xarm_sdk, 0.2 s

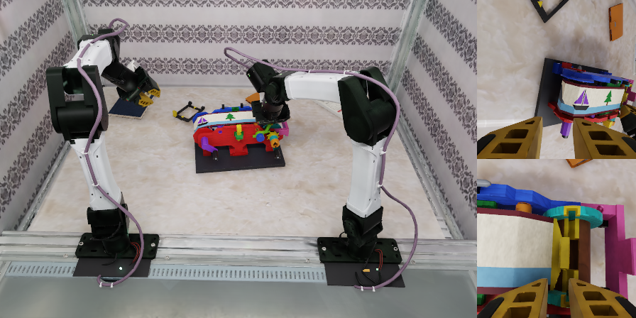R 376 -80 126, 56 5 -83, 18 -98 6, 14. L 379 255 198, 35 -52 -78, 28 -73 62, 20. Camera -534 -14 820, 73 2 -69, 2 -100 0
right.set_servo_cartesian([375.7, -80.3, 125.7, 176.1, -34.2, 12.3])
right.set_gripper_position(124)
left.set_servo_cartesian([379.1, 254.7, 198.3, 141.6, -6.2, 25.9])
left.set_gripper_position(180)

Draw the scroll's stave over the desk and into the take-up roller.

right.set_servo_cartesian([377.9, -84.5, 152.2, 177.2, -37.7, 10.2])
right.set_gripper_position(112)
left.set_servo_cartesian([379.1, 254.5, 198.2, 141.6, -6.3, 25.8])
left.set_gripper_position(181)
